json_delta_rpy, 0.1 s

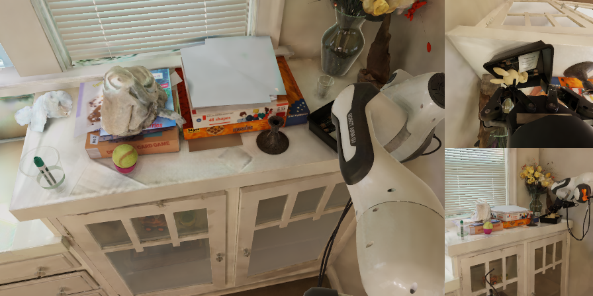R 668 -594 83, 57 -14 -81, 19 98 -4, 69. Camera 236 -7 757, 57 -26 -78, -42 -91 0

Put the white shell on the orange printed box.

{"arm": {"position": {"x": 0.6, "y": -0.5, "z": -0.1}, "rotation": {"roll": 0.1, "pitch": -1.6, "yaw": -3.8}}}
